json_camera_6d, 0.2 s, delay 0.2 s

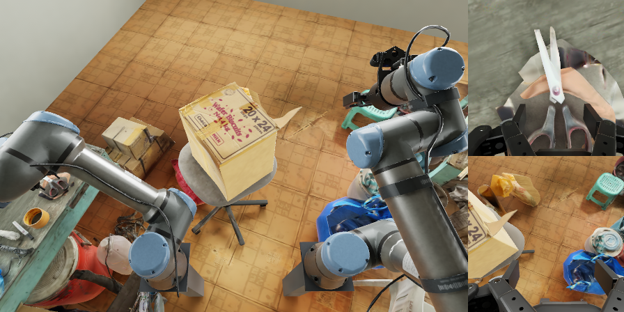R 370 -144 806, 1 4 100, 100 0 -1, 87. L -841 123 1288, 2 51 86, 64 -67 38, 70. Camera 1173, -2 -50 -86
{"right": {"position": [0.370, -0.144, 0.806], "rotation": [0.003, -0.999, 0.036, 1.000, 0.003, -0.010], "gripper": 0.087}, "left": {"position": [-0.841, 0.123, 1.288], "rotation": [-0.768, -0.546, 0.334, 0.640, -0.668, 0.379], "gripper": 0.070}}

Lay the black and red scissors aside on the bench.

{"right": {"position": [0.370, -0.144, 0.806], "rotation": [0.003, -0.999, 0.036, 1.000, 0.003, -0.010], "gripper": 0.087}, "left": {"position": [-0.841, 0.125, 1.292], "rotation": [-0.768, -0.547, 0.335, 0.641, -0.668, 0.379], "gripper": 0.070}}
